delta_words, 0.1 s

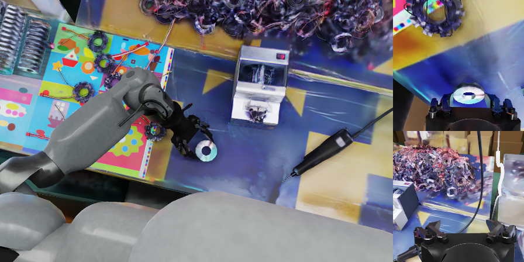R 505 864 75, -9 57 82, 99 0 11, 89. L 24 1108 153, 50 78 -38, 61 -1 79, 60. Camera 1133, 0 98 18, 100 0 0

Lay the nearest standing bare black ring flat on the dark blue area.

L right 3 down 5 near 1 tipaway 0 close 13
